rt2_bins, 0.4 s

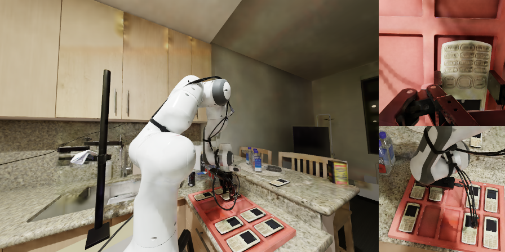R 542 103 40, 2 -1 -100, 30 95 0, 55. Camera -126 -287 467, 65 76 5, 76 -65 -1

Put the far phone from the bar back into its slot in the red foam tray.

0 128 128 128 128 128 128 138
